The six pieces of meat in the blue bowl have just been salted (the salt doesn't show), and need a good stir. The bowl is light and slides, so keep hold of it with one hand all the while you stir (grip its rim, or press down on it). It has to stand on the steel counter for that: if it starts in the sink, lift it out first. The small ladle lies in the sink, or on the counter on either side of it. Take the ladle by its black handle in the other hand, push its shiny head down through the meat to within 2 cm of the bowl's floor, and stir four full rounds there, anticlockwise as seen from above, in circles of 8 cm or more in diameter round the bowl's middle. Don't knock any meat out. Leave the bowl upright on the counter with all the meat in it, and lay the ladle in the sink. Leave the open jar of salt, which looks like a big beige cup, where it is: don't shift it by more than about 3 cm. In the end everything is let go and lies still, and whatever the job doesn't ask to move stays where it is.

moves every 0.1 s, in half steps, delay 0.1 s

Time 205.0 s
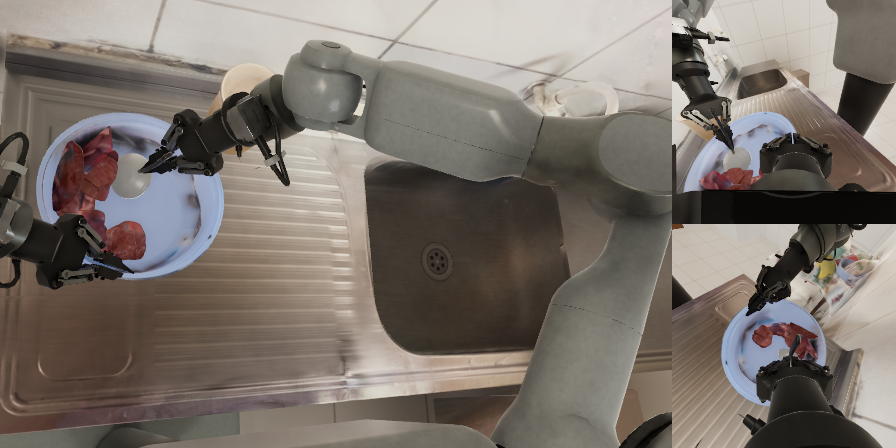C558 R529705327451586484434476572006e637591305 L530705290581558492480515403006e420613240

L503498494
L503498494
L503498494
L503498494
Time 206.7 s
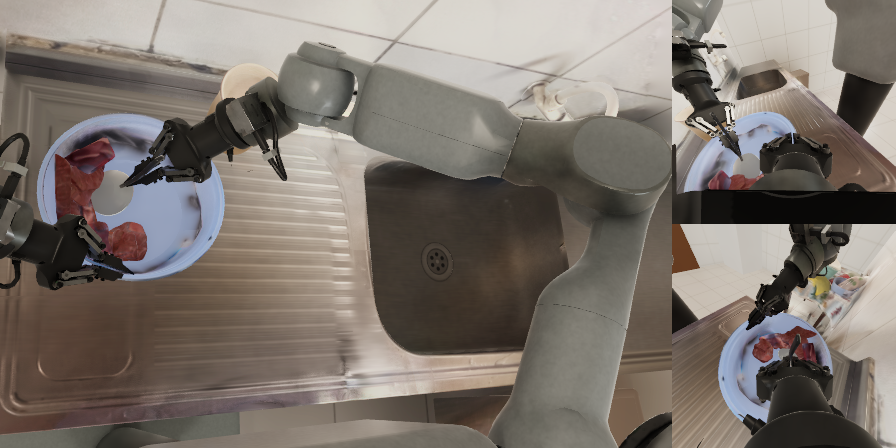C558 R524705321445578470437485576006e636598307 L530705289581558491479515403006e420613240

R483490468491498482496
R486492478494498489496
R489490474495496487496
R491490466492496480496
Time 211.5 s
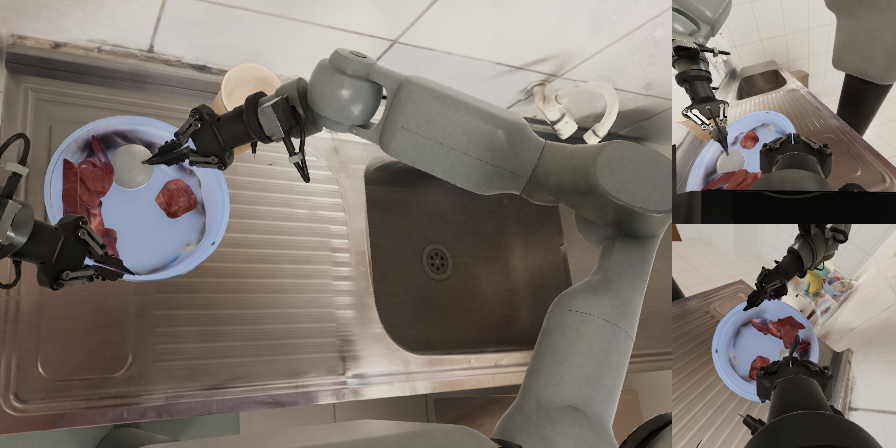C558 R530705330438576481439468572006e647604304 L530704289581557491479515403005e420613240

R472498481491498500496
R470498477490498498496
R470498477493498499496
R477498478494498497496
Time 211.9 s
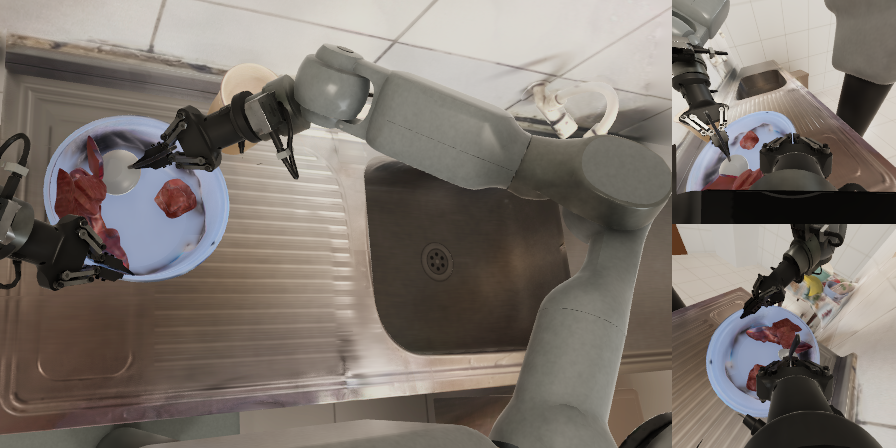C558 R526705328438575477439472574006e644605305 L530704289581557491479515403005e420613240

R482498475493498495496
R483496477493498495496
R484494482495498494496
R485494485495498496496
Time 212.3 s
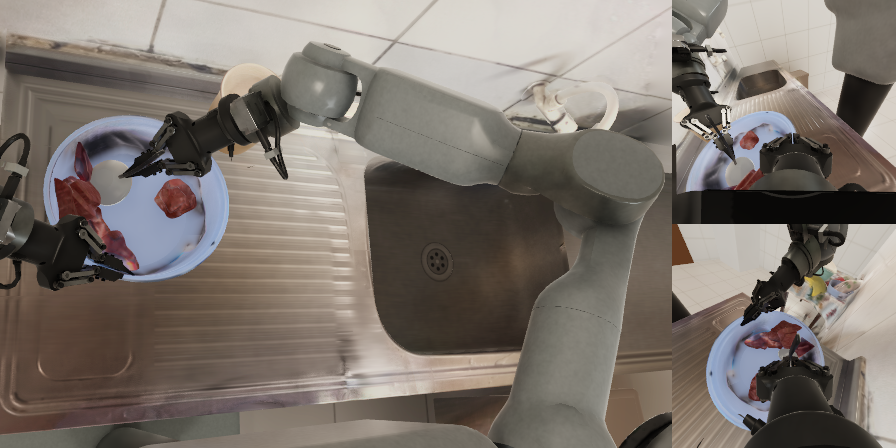C558 R524705324441576473438479575006e641605306 L530704289581557491479515403005e420613240

R485494485496498497496e490502503
R489496488496500497496
R490496485496500497496
R491496482495498496496
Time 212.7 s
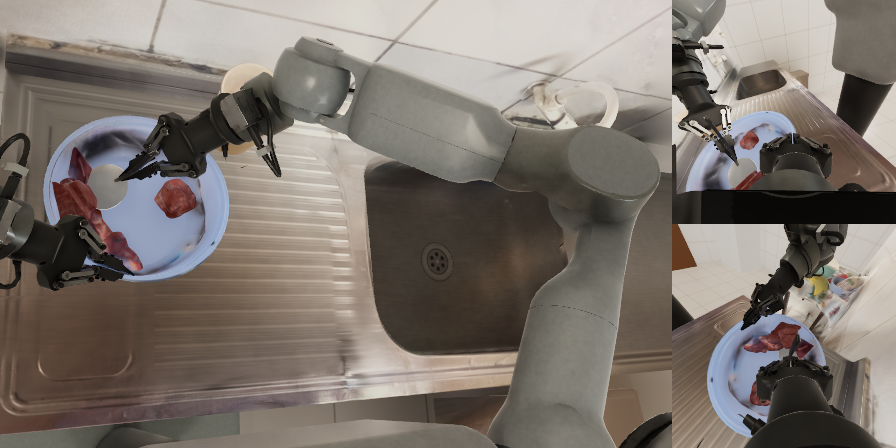C558 R522705323443577471438482576006e639605307 L530705289581557491479515403005e420613240

R490494481497498495496
R490494485497498495496
R492492484497498495496
R492494484497498495496
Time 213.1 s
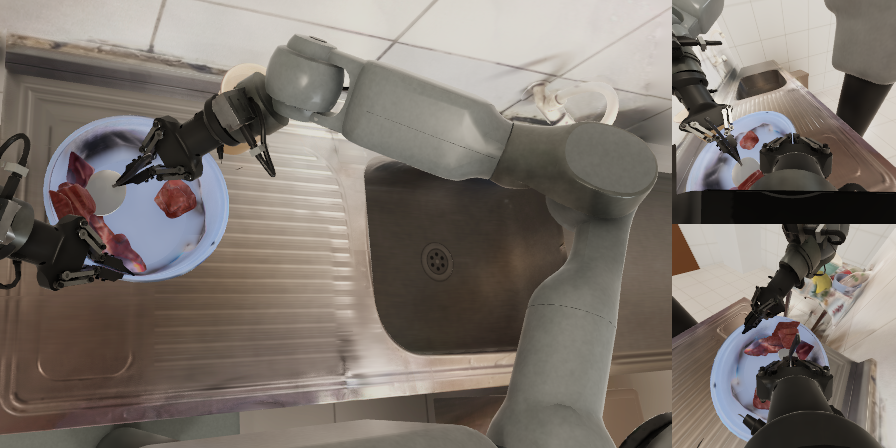C558 R522705321446579469437487577006e637604308 L530705289581557491479515403005e420613240

R493494483497498495496
R492494481495496496496
R492494481495496496496
R493496483
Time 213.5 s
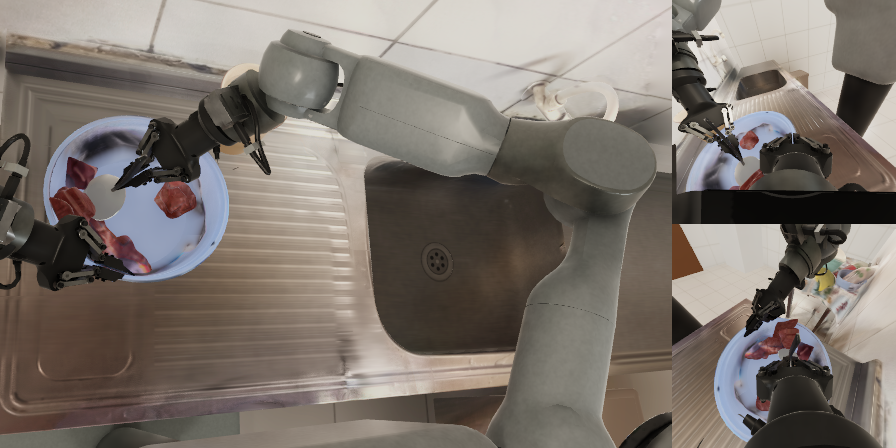C558 R521704319449580468436491577006e635603308 L530705289581557491479515403005e420613240

R492496481497498495496
R492496481
R493496483
R495496487
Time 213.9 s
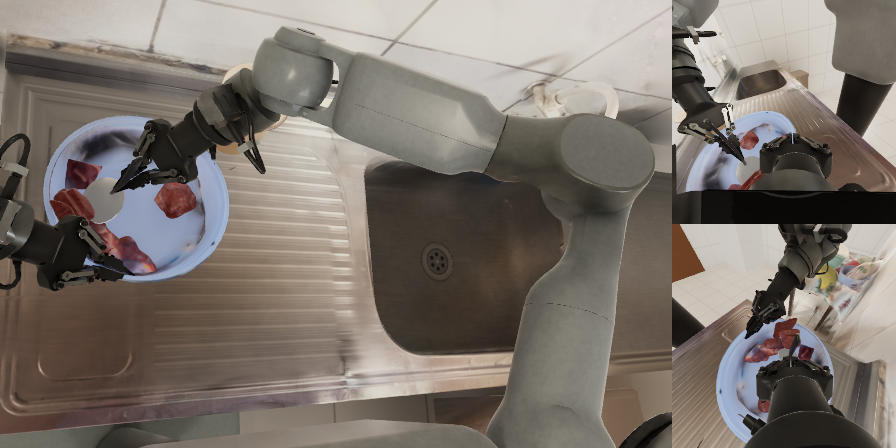C558 R521704318451581467436493577006e634602309 L530705289581557491479515403005e420613240

R496496488
R494496489
R495498491
R496498493
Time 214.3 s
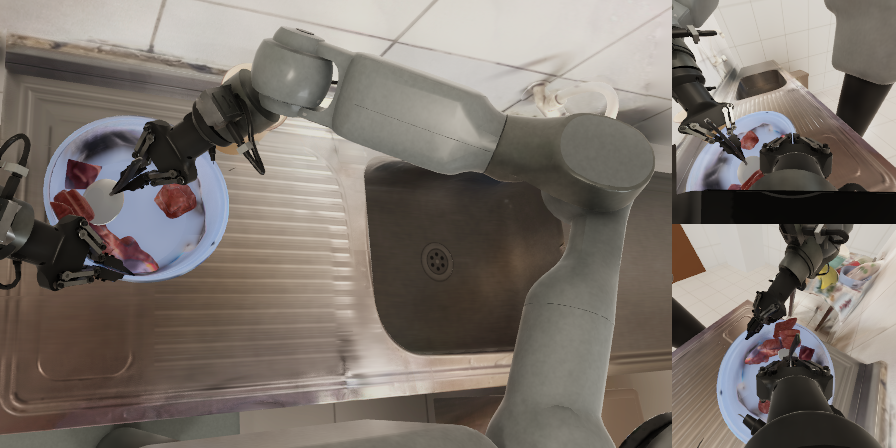C558 R521704317451581467436493577006e633602309 L530705289581557491479515403005e420613240

R496498493
R498498496
hold
hold
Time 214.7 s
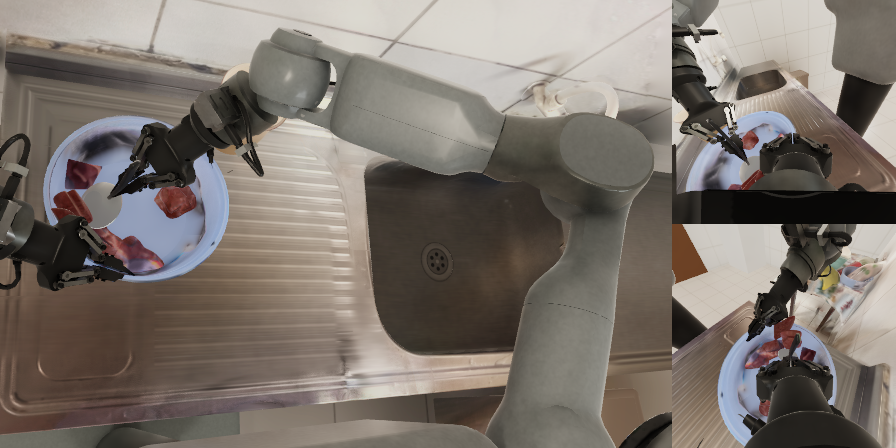C558 R520704316452581466435494576006e633602309 L530705289581557491479515403005e420613240

hold
R508498494497500495496
R516498483494500489496
R518498479493500488496
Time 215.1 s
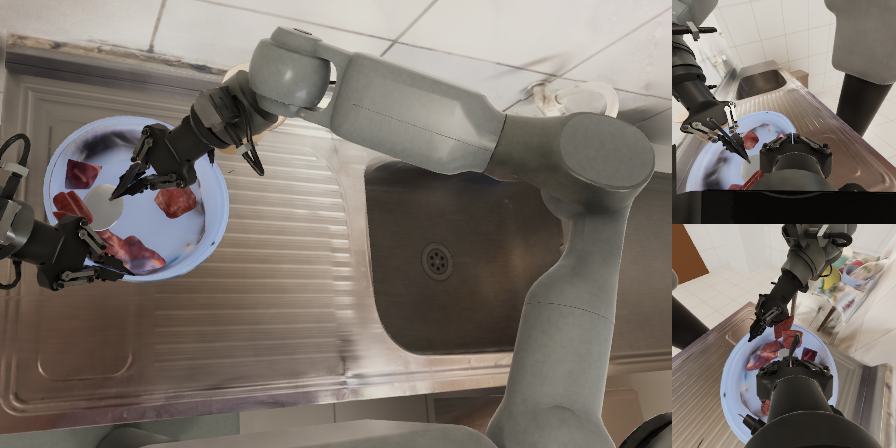C558 R521703315453581465435496576006e633601309 L530705289581557491479515403005e420613240

R516502483494500489496
R517502480496498484496
R520502474496496475496
R516500475496496475496
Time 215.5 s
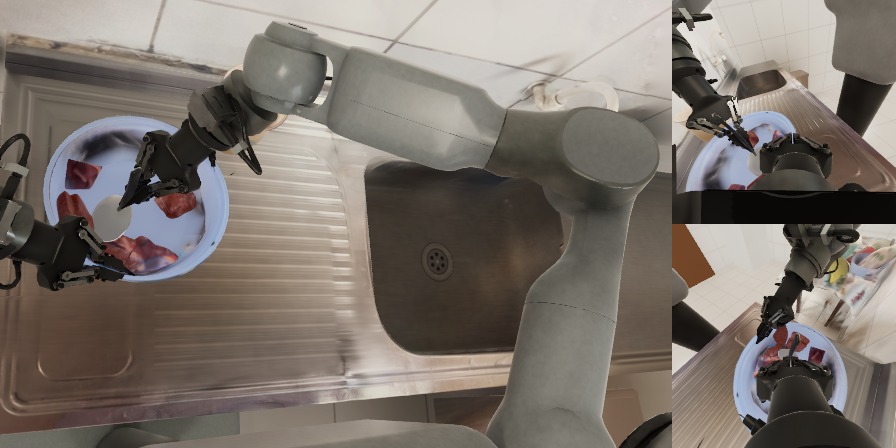C558 R524702311464585461435507576006e629598309 L530705289581557491479514403005e420613240

R520502478499496476496
R526504482500496475496
R528504485502496478496e478490500
R531506490506496481496e489494501
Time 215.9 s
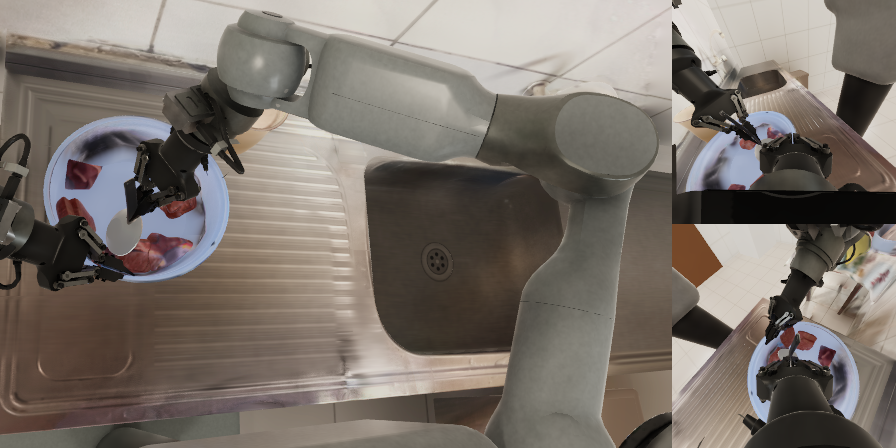C558 R527701308476588460435516574006e623593309 L530705289581557491479514403005e420613240

R535506493507496483496
R537506494506498481496
R539506502508498485496
R539506509511498490496
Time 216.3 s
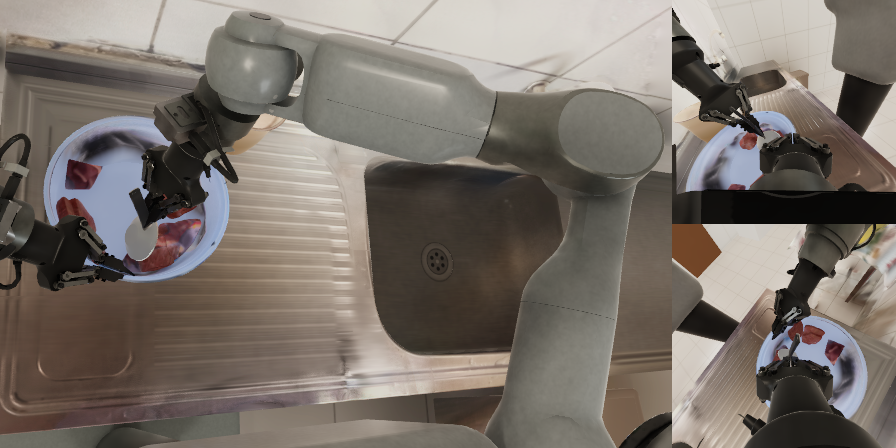C558 R533701306488592464435520574006e621590309 L530705289581557491479515403005e420613240

R540506511511500492496
R533506512508502494496
R533506519507502496496
R532506526509502500496
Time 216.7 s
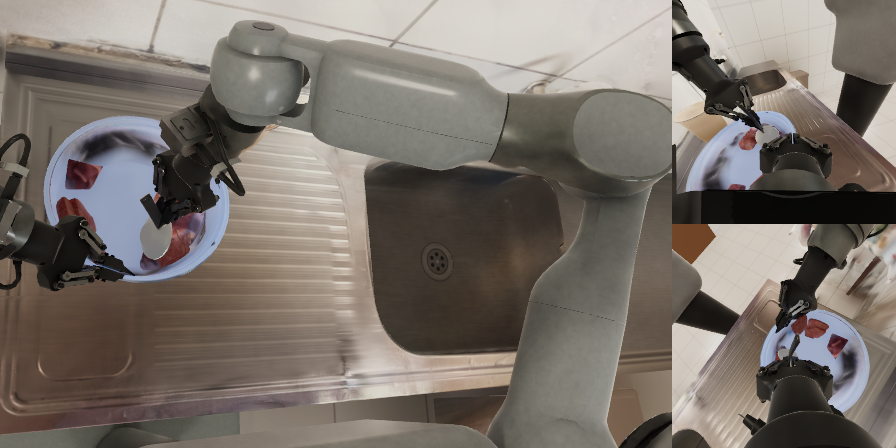C558 R536701307491595469435518574006e622587308 L530705289581557491479515403005e420613240

R534504530512504501496
R528502524509504500496
R526502524509502504496
R524504533511502508496
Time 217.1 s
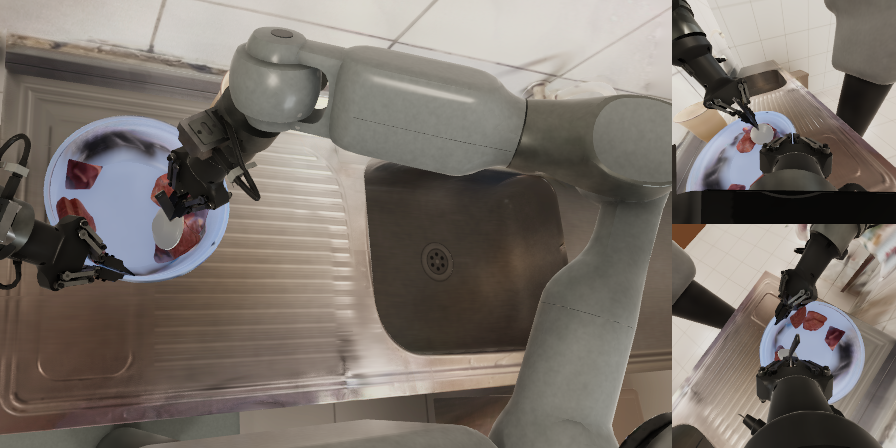C558 R540701311488596476435511575006e628586306 L530705289581557491479515403005e420613240

R525504534512502510496
R523502531510504506496
R521504536509504509496
R518506543510502515496
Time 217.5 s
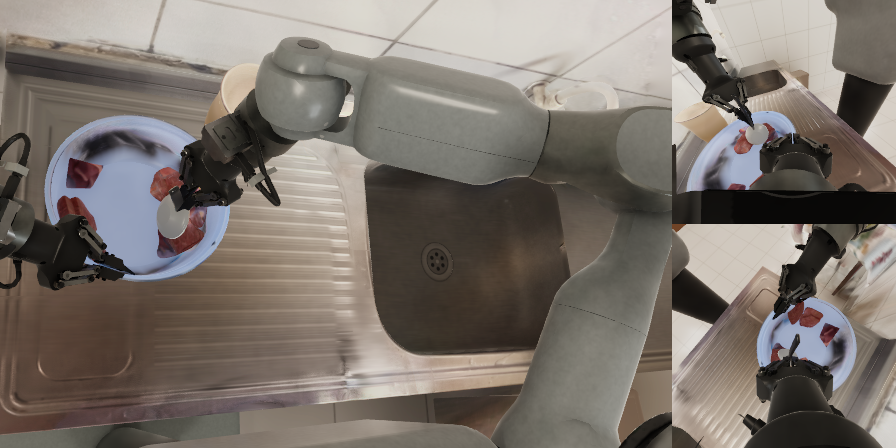C558 R542701314482596481434503575006e634586305 L530704289581557491479515403005e420613240

R518508547511504517496
R519508540510504511496 L500502496
R513510543508504511496 L501502493
R508512550508504516496 L500502491
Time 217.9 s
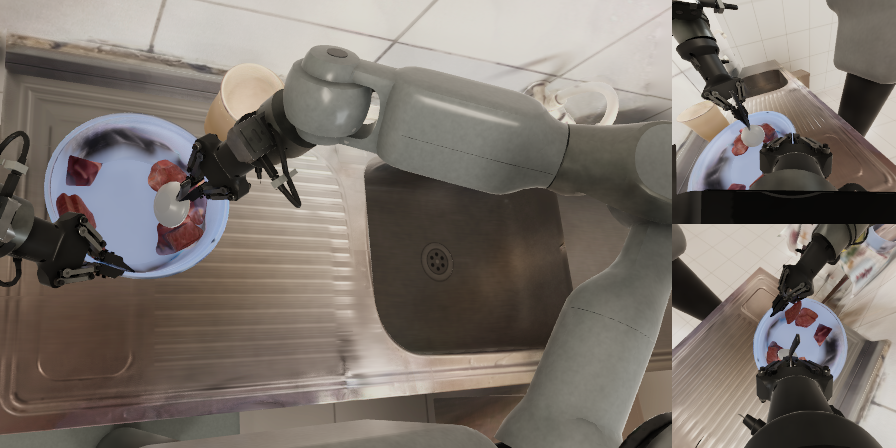C558 R542700318471594484432491573006e642588303 L530704290581557492480515403005e420613240

R509514556510504519496 L502502490
R513514554511506512496 L501502488
R512518553508506511496 L501502486
R507520553506504515496 L502502483
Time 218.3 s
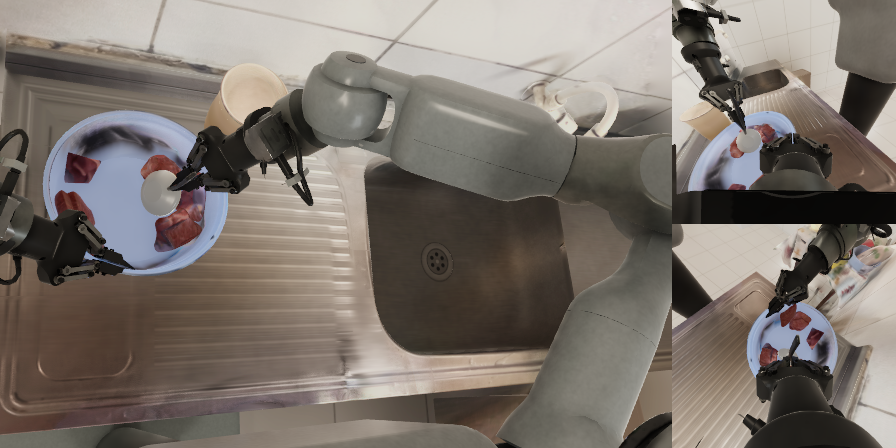C558 R538700322458590487432478570006e648592301 L530704291581558493481516403005e420613240

R508524550502506517496 L502502483
R517526536502506508496 L501502486
R512526523498504505496 L501502486
R496522509494500510496 L502502487
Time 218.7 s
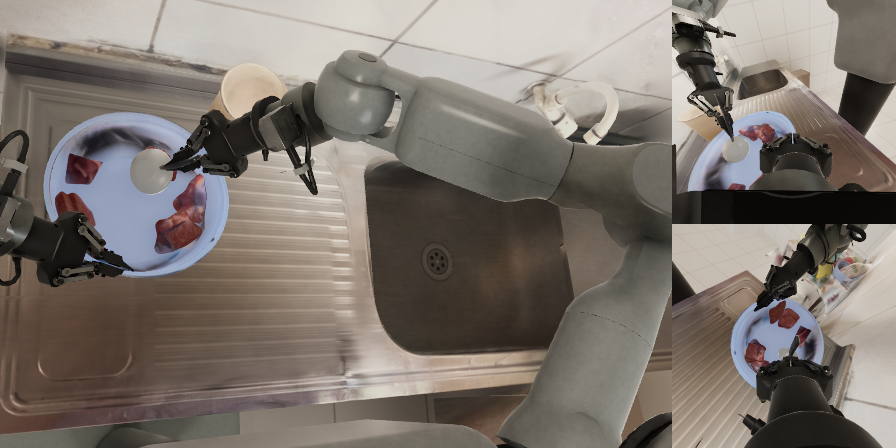C558 R536701329448585488436470570006e650597301 L530704290581558492480515403005e420613240

R487522509494500514496 L502502490
R496518509497500508496 L501502493
R497518504496500505496 L500502496
R488518499492500506496 L500502496
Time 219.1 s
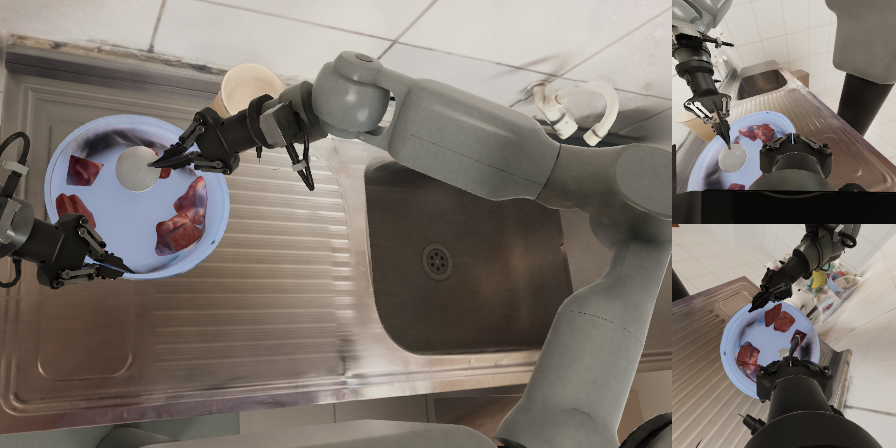C558 R532702329441579485437467570006e650601302 L530704290581558492479515403005e420613240

R482518496490500507496 L500502496
R491518496493500504496 L501502497
R492514493493500499496
R486512487490500498496
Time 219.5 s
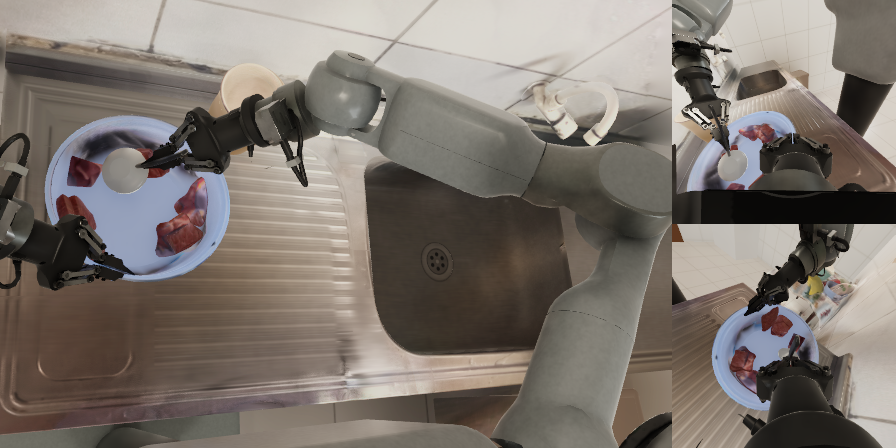C558 R529704328438576480438468572006e648604303 L530704289581557491479515403005e420613240

R481510485490500498496
R485508490493502499496
R489506488492502497496
R488504481490502494496
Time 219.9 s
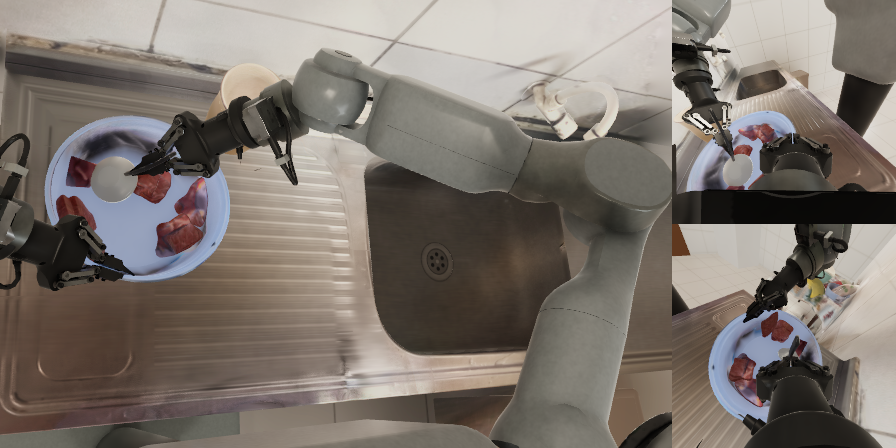C558 R525704325438575475438473574006e645606305 L530704289581557491479515403005e420613240

R486504478489500492496
R489502483492500493496
R493502486493502490496
R495500478491500487496
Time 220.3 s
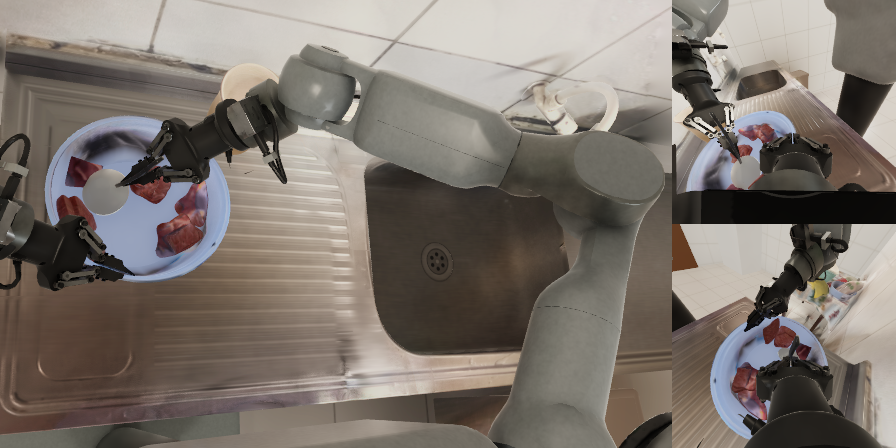C558 R523704320442576470437481576006e641605306 L530705289581557491479515403005e420613240

R494498476493500486496
R494498485494500489496
R500496478493498486496
R503496471492498480496
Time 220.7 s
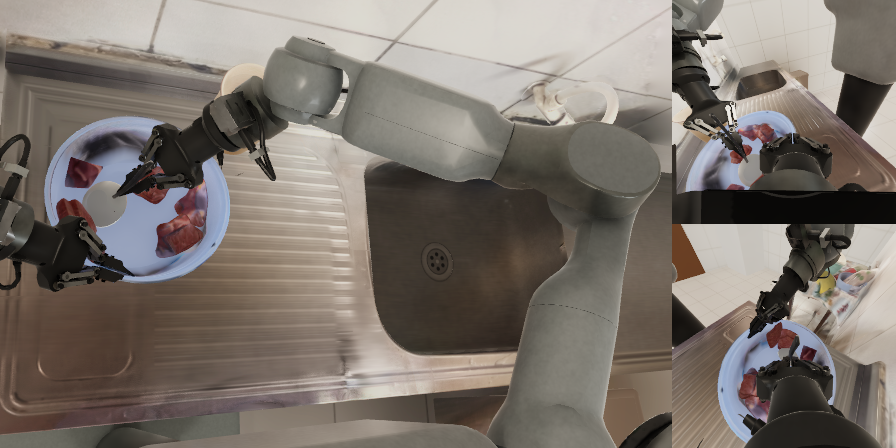C558 R523704316450579466436493577006e636603308 L530705289581557491479514403005e420613240

R501496468493498479496
R499498476496498488496 L500498504
R506498472495496487496 L501498506
R516500467492496477496 L499498507
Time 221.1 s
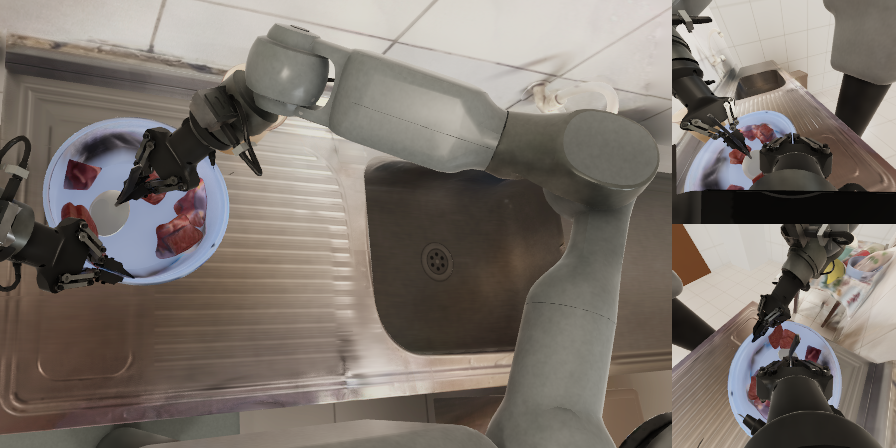C558 R524703313460584463436503577006e630599309 L530705288581557490478514403005e420613240

R514498466494494476496 L499498507
R514498475498494479496 L499498507
R521498480500496479496e474486502 L499498507
R523500488502496478496e479490502 L499498507
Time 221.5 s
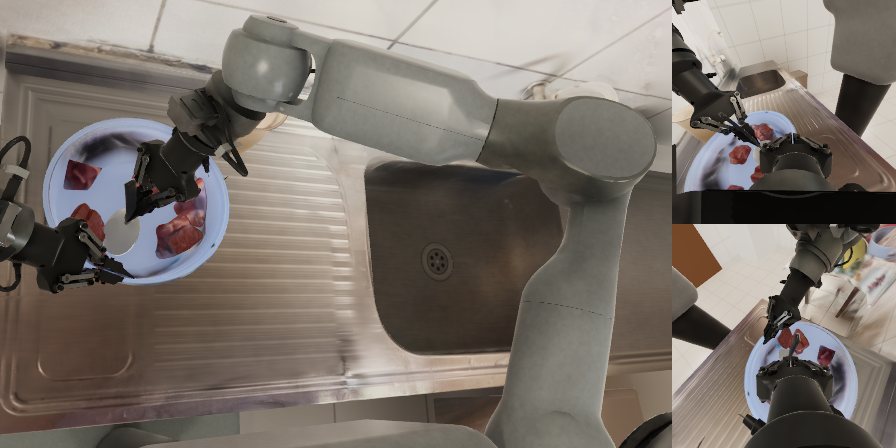C558 R527702307475588460435516574006e624595309 L530705288581557490478514403005e420613240

R524498494504496482496 L499498507
R525498500508498485496 L499498507
R533500503508498485496 L499498507
R535502506510498488496 L499498507
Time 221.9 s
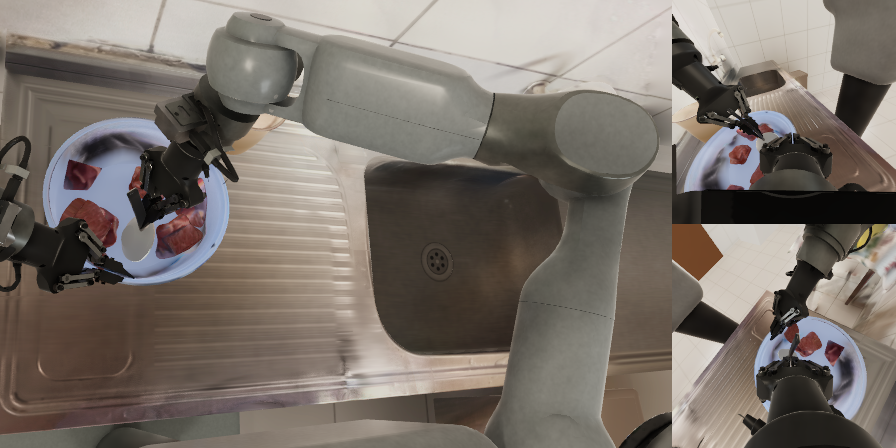C558 R532701306486592462435521573006e622591309 L530705288581557490478514403005e420613240

R533502512511500492496 L499498507
R534500514511500492496 L499498507
R526500516508502494496 L499498507
R524502519508502498496e522496495 L499498507
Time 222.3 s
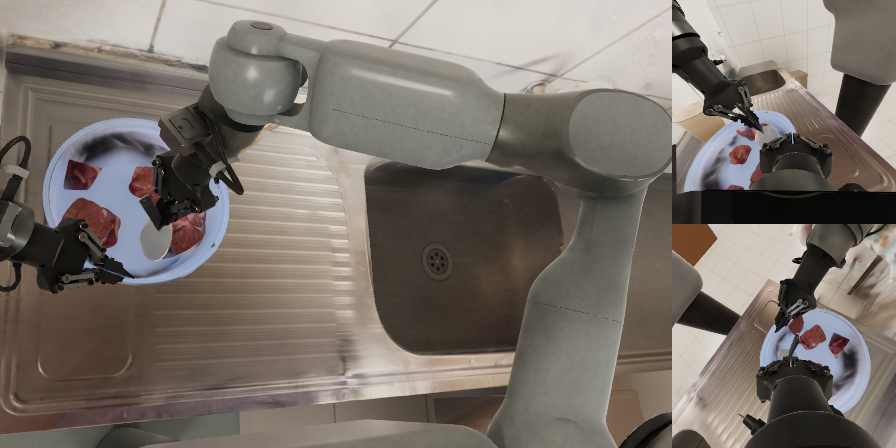C558 R537701307492594468436519574006e623588308 L530705288581557490478514403005e420613240

R526502524510502502496 L499498507
R527500526511502503496 L499498507
R524500524510502502496 L499498507
R523500526509502504496 L499498507
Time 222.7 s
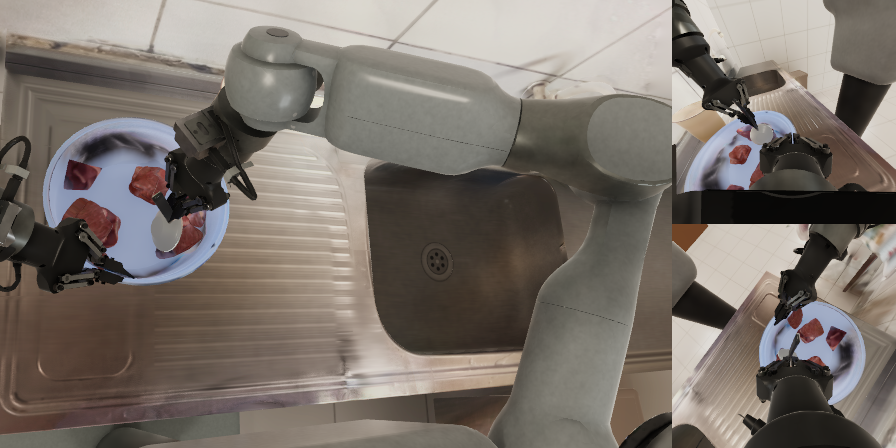C558 R540701310490596474435513575006e627587307 L530705288581557490478514403005e420613240

R521502532509502509496 L499498507
R523502535510504511496 L499498507
R522502529509504509496 L499498507
R518502529510502511496e536494488 L499498507
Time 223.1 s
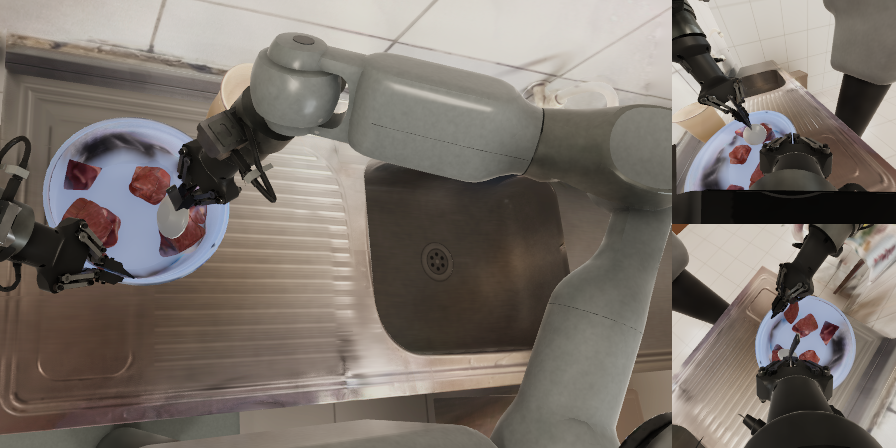C558 R542701315483597481434504575006e634586305 L530705288581557490479514403005e420613240

R515504533510502515496e540498486 L499498507
R516504535510502515496 L499498507
R515504528506502511496 L500498504
R507504526505500513496 L500498504
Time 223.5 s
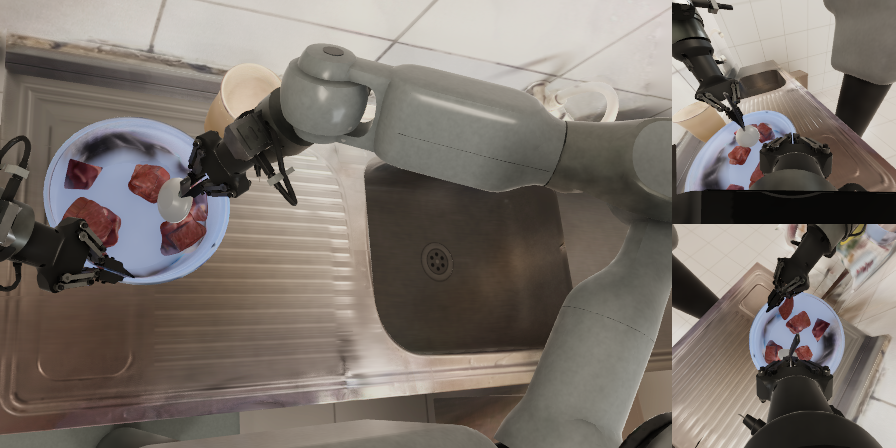C558 R543701320474595486434492575006e641587303 L530705289581557491479514403005e420613240

R501508531505500518496
R502510533506500520496
R505508527505502513496
R501508524501502515496
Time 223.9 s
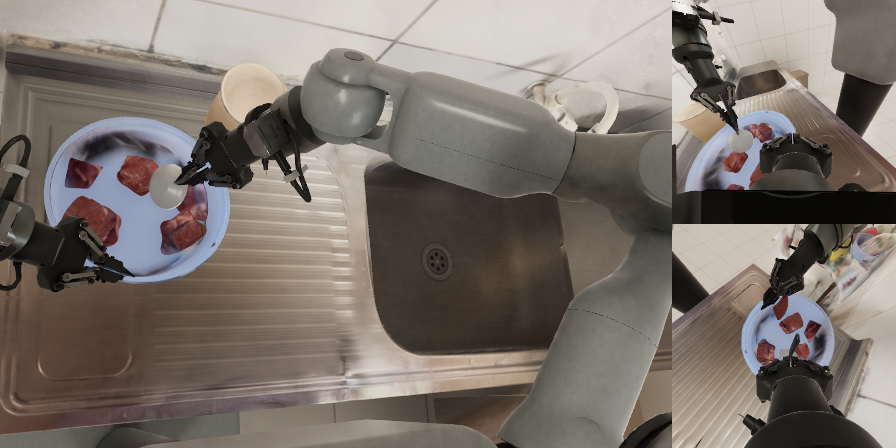C558 R542701325462592489434481573006e646591302 L530705289581557491479514403005e420613240

R490510523501498520496
R490512528501500520496
R496508522499502512496
R493508522499502512496 L500500496
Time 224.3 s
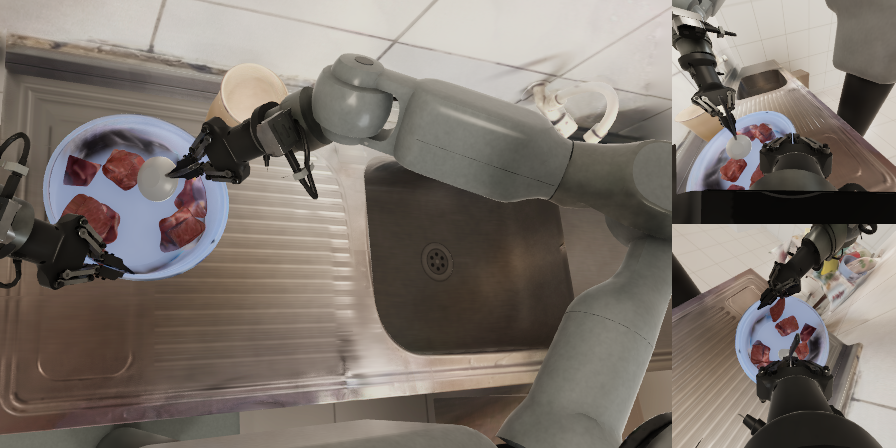C558 R539703327452587488435474571006e650595301 L530705290581558492479515403005e420613240

R482506521499500516496 L502500495
R479510520498500517496 L502500495
R490510512497502511496 L500500496
R489510508495502507496 L500500496
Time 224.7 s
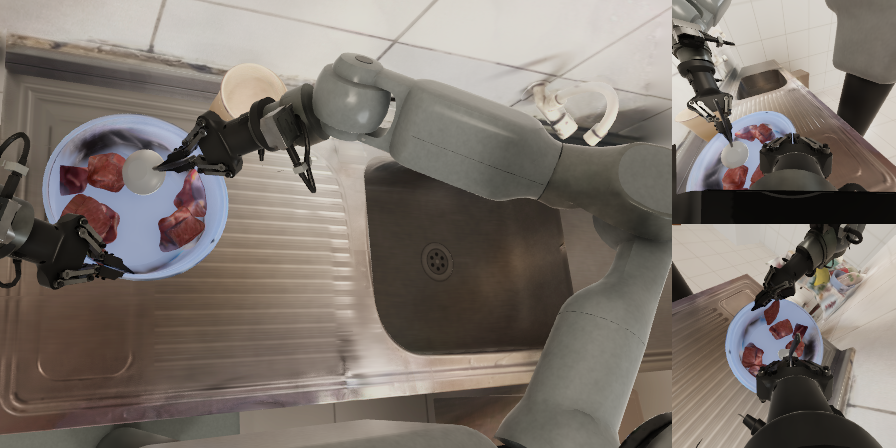C558 R534704329443581486436468570006e650600302 L530705290581558491479515403005e420613240

R481506503493500508496
R478508500493500508496
R480506497495500507496
R484506495495500503496
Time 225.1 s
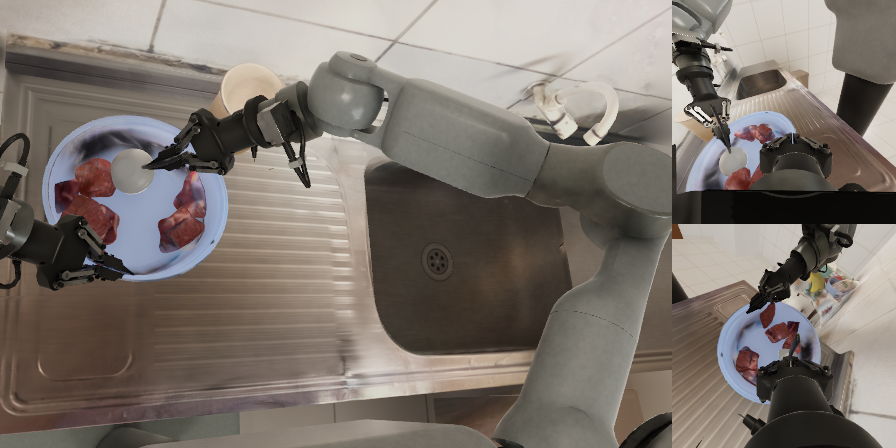C558 R530704329439577482438468571006e649603303 L530705289581558491479515403005e420613240

R485504492494500501496
R483504489494500501496
R485502490494500501496
R486502491
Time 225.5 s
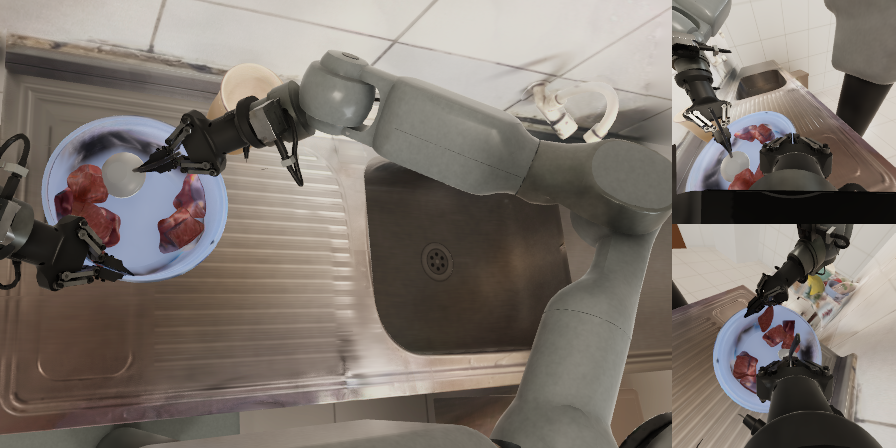C558 R528704327438576478438471573006e647604304 L530705289581558491479515403005e420613240

R488504495496500500496
R490502494
R491502491496500500496
R490500489
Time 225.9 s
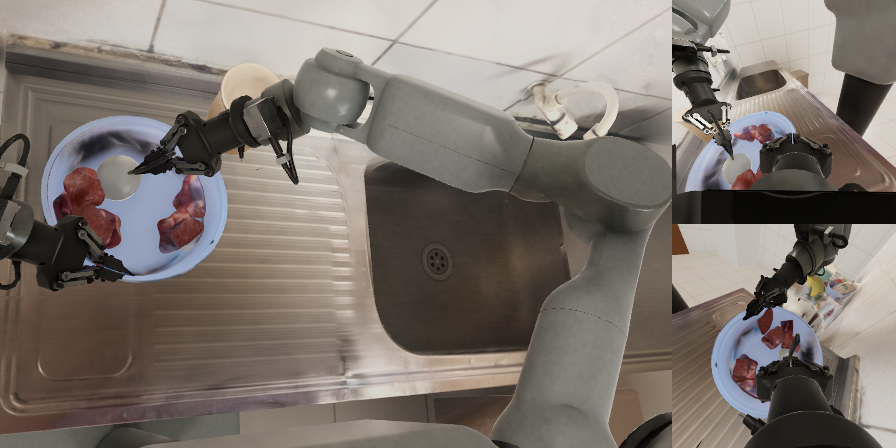C558 R526705326439575477438472574006e645605305 L530705289581558491479515403005e420613240

R494502492497500499496
R496504493496500497496
R496504493495500496496
R497504495
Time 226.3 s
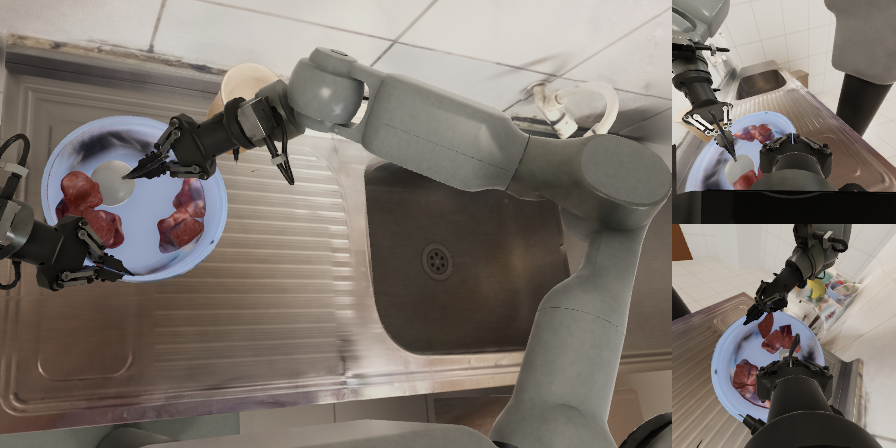C558 R525704324439575474438475574006e644605305 L530705289581558491479515403005e420613240

R496502493496502497496e498508501
R496502493
R495502491495500498496
R495504491
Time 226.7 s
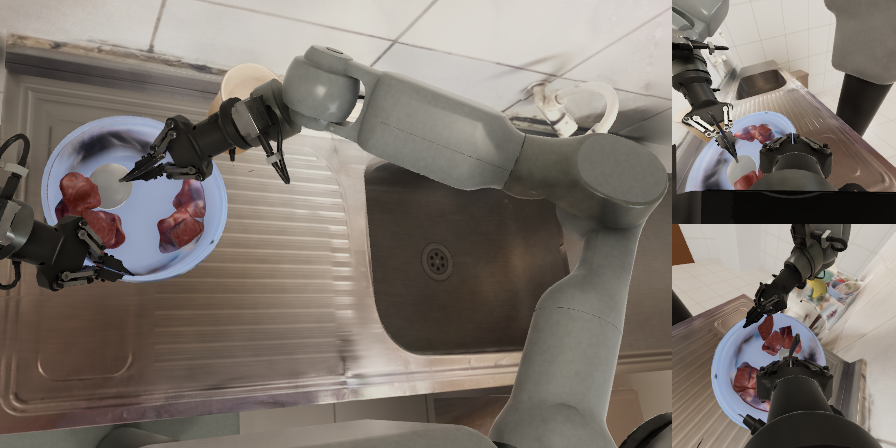C558 R524704323440575473437478575006e643606306 L530705289581558491479515403005e420613240

R495502494496500497496
R497502495
R496502497
R496500497
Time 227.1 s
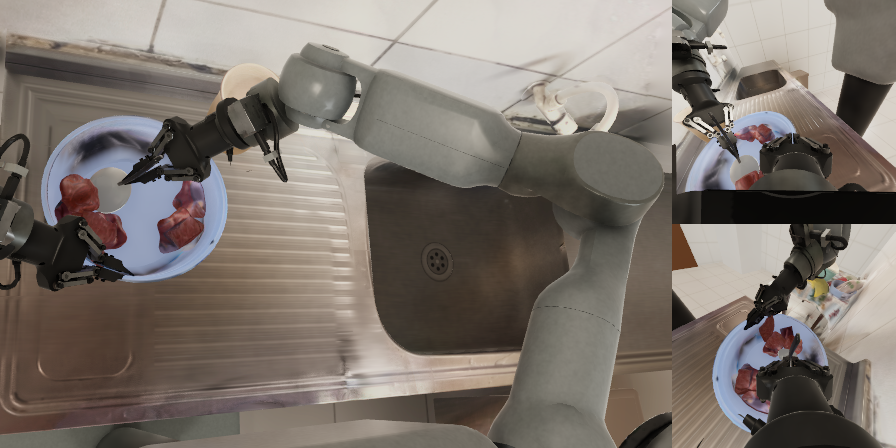C558 R524705322442576471437480575006e642606306 L530705289581558491479515403005e420613240

hold
hold
R495498487495500494496
R491498475492500489496
R487494471491500487496
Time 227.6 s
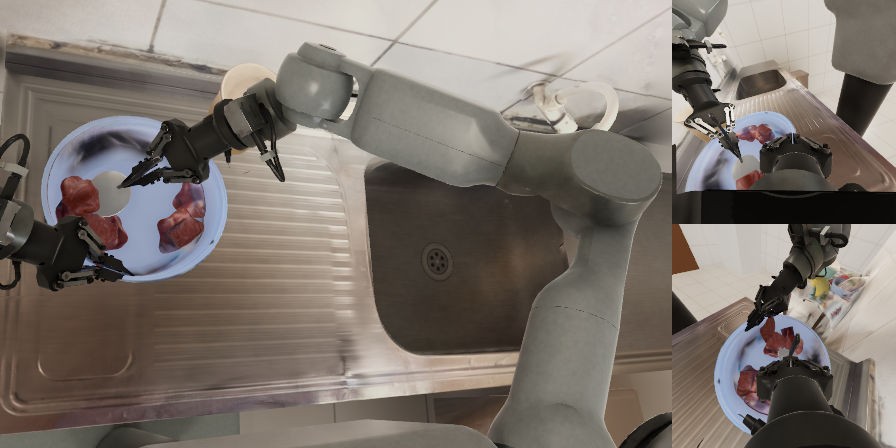C558 R523705320445577469437485576006e640605307 L530705289581557491479515403005e420613240

R488494473493498490496
R496494471493496486496
R502494465492496480496
R505494463492496480496
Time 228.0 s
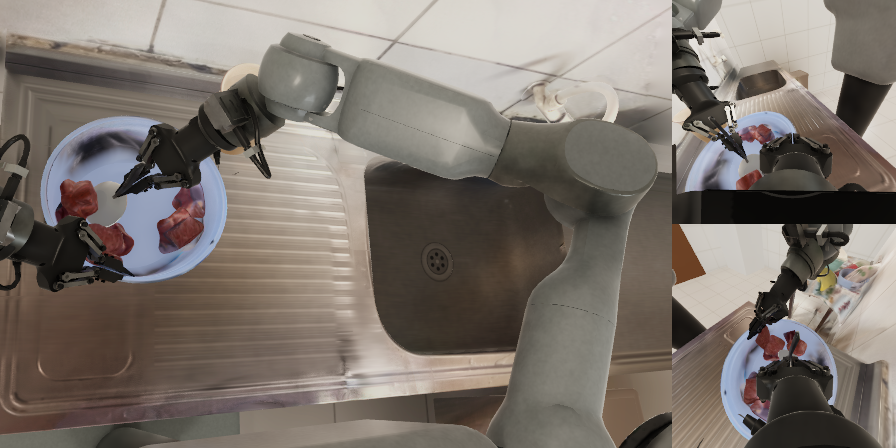C558 R522704316451580466437494577006e635603308 L530705289581557491479514403005e420613240

R505496475495496487496
R512500471493496483496 L498502505
R520500465492494477496 L497502506
R521498462494492476496 L497502508
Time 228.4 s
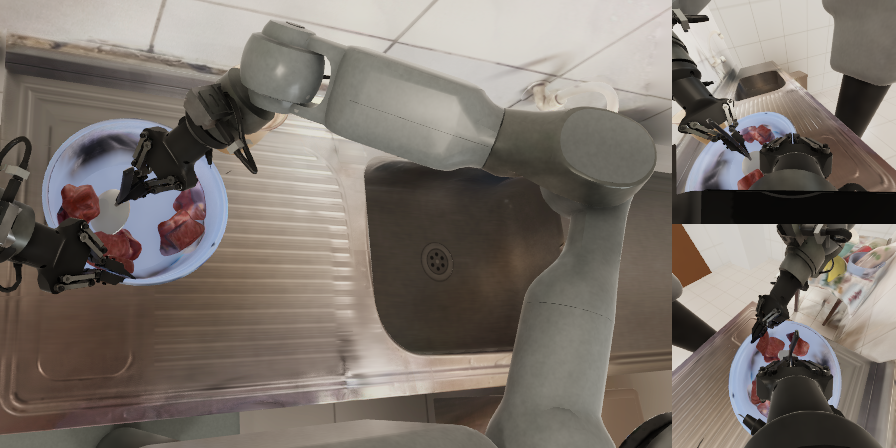C558 R523702313463585463436505577006e629598309 L531704288582557490478514403005e420613240

R527498461496494475496 L497502511
R534500462495494473496 L494502514
R536502461494492476496e476492501 L492502515
R538502464498492479496e487496500 L491502518
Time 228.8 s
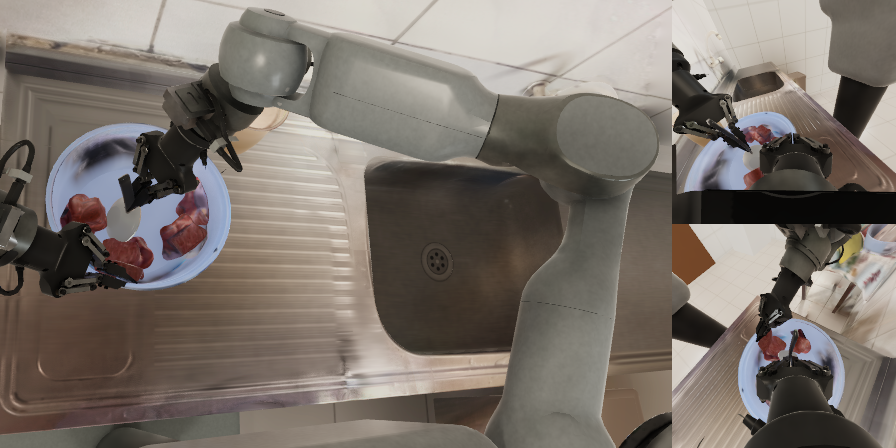C558 R527701311477590464436514576006e623594309 L531704286582557488477513404005e420613240

R538502469499494480496 L492502520
R539500471500494482496 L492502520
R539500479501494486496 L491502521
R542502485505496488496 L491502521
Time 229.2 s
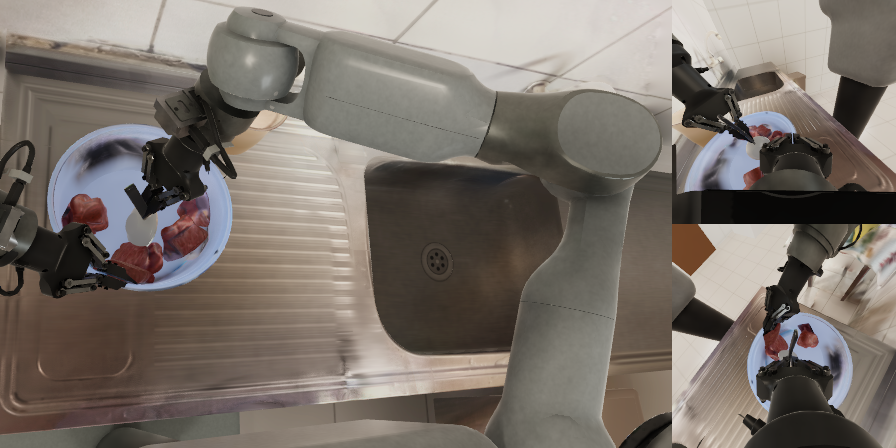C558 R532701309486593466436518575006e622591309 L531704286582557488477513404005e420613240

R543504491506498490496 L492502520
R537504494503498492496 L492502520
R536504504504500495496 L492502520
R534504514508500498496 L492502520
